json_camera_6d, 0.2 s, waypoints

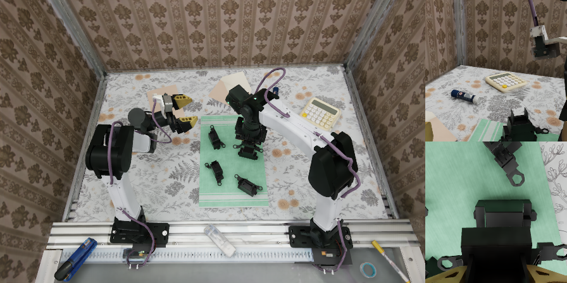R 127 -8 918, 4 37 93, 95 26 -15, 31. L -74 -113 918, 95 -31 -2, 25 82 -51, 77. Camera 943, -5 -48 -88
{"right": {"position": [0.127, -0.008, 0.918], "rotation": [0.299, -0.891, 0.342, 0.953, 0.262, -0.149], "gripper": 0.031}, "left": {"position": [-0.074, -0.113, 0.918], "rotation": [-0.175, -0.481, -0.859, 0.251, 0.822, -0.511], "gripper": 0.077}}

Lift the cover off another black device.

{"right": {"position": [0.120, -0.029, 0.887], "rotation": [0.249, -0.883, 0.399, 0.932, 0.330, 0.150], "gripper": 0.000}, "left": {"position": [-0.074, -0.113, 0.918], "rotation": [-0.175, -0.482, -0.859, 0.258, 0.819, -0.512], "gripper": 0.078}}
